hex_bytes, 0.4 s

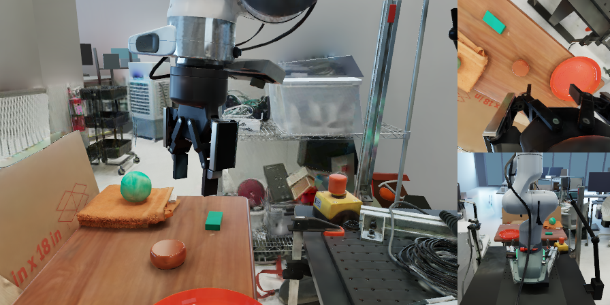R -49 184 474, -6 100 -4, 59 1 -81, 75. Camera 348, 0 28 96, 100 0 0

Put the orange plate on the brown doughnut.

8348919BA5C87E6AA6251
